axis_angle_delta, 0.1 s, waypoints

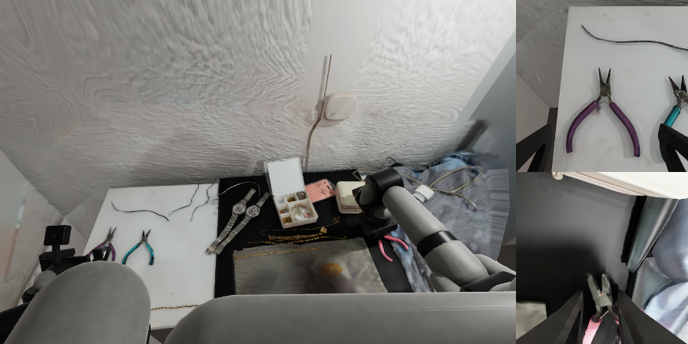R 453 -290 19, 6 -26 -96, 23 -94 27, 27. L 381 496 64, 82 3 -57, 5 -100 1, 89. Base. Camera 64 59 680, 70 0 -72, -1 -100 0

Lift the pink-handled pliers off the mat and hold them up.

right position: -0.2 -0.1 -0.1; rotation: -0.01 1.00 -0.09 0.6; gripper: 2.0
left position: 0.0 0.0 0.0; rotation: -0.14 0.98 -0.16 0.8; gripper: 9.0
base: 0.0 0.0 0.1
